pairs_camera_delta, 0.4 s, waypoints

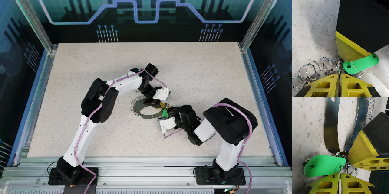R 113 67 1043, -45 -36 82, -26 -82 -50, 3. L 82 45 1052, 61 61 50, -40 78 -48, 4. Camera 953, -1 -50 -86

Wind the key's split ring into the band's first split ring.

R: position x=+0 y=+0 z=+0 grip=-3 | L: position x=-2 y=-2 z=-4 rotation rx=-2.7 ry=+8.8 rz=-4.9 grip=-4
